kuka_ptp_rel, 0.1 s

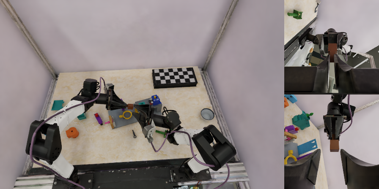R joints 30 84 22 73 -47 -61, 277 -32 237, 23 96 15, 33 -22 92, 50. L joints -18 98 69 -8 67 -72, 310 24 251, -1 -97 -24, 31 -23 92, 12. Camera -131 -43 983, 56 -3 -83, -6 -100 0

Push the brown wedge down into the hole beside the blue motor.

R: PTP_REL {A1 0.28, A2 0.32, A3 0.31, A4 -0.09, A5 0.28, A6 -0.01}
R: GRIP(50.1)
L: GRIP(0.0)
